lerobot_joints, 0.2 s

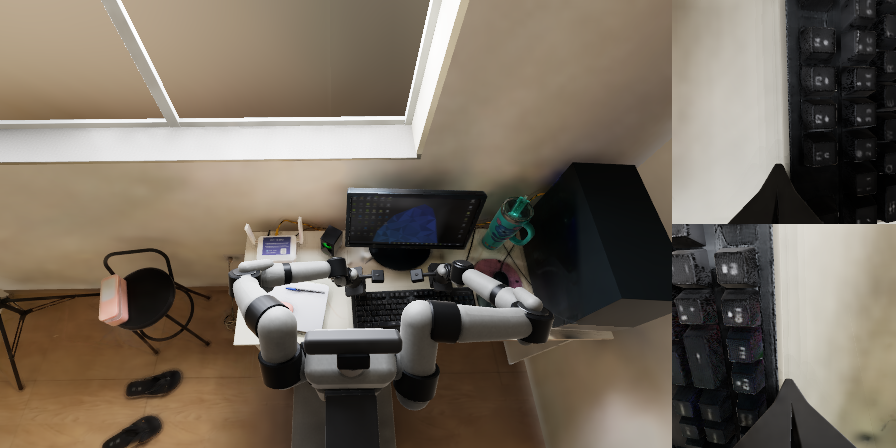R joints -45 80 -73 -109 -3 15 -48, 318 -331 48, -3 9 -100, 100 0 -3, 0. L joints -49 26 -82 -105 29 50 -21, 308 -68 41, -6 -38 -92, -100 0 6, 0. Camera -145 36 1300, 51 -1 -86, -1 -100 0
{"right_j1.pos": -45.3, "right_j2.pos": 80.1, "right_j3.pos": -73.0, "right_j4.pos": -108.7, "right_j5.pos": -2.7, "right_j6.pos": 15.1, "right_j7.pos": -48.1, "right_grip.pos": 0, "left_j1.pos": -48.9, "left_j2.pos": 25.9, "left_j3.pos": -82.4, "left_j4.pos": -105.2, "left_j5.pos": 28.8, "left_j6.pos": 49.8, "left_j7.pos": -21.2, "left_grip.pos": 0}

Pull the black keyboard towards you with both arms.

{"right_j1.pos": -45.9, "right_j2.pos": 81.4, "right_j3.pos": -74.2, "right_j4.pos": -110.1, "right_j5.pos": -2.1, "right_j6.pos": 15.6, "right_j7.pos": -49.5, "right_grip.pos": 0, "left_j1.pos": -49.3, "left_j2.pos": 26.6, "left_j3.pos": -82.6, "left_j4.pos": -106.8, "left_j5.pos": 29.9, "left_j6.pos": 50.8, "left_j7.pos": -21.2, "left_grip.pos": 0}
